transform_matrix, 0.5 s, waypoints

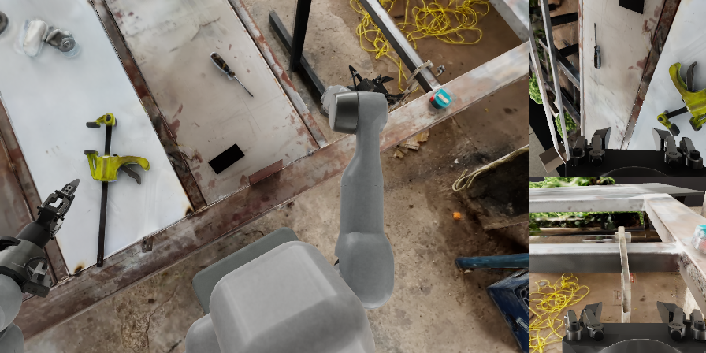R 451 -770 -37, -1 -91 -42, -100 1 0, 69. L 460 241 336, 65 -48 -58, -16 67 -73, 55. Camera 87 -35 1103, 25 -14 -96, -48 -88 0
right matrix: -0.003 -1.000 -0.008 0.451 -0.419 0.009 -0.908 -0.770 0.908 0.001 -0.419 -0.037; gripper: 0.069
left matrix: -0.741 -0.160 0.652 0.460 -0.569 0.665 -0.483 0.241 -0.357 -0.729 -0.584 0.336; gripper: 0.055

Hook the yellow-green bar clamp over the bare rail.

right matrix: -0.003 -1.000 -0.007 0.451 -0.420 0.008 -0.907 -0.770 0.907 0.000 -0.420 -0.038; gripper: 0.070
left matrix: -0.724 -0.446 0.526 0.438 -0.681 0.345 -0.645 0.231 0.106 -0.826 -0.554 0.309; gripper: 0.057
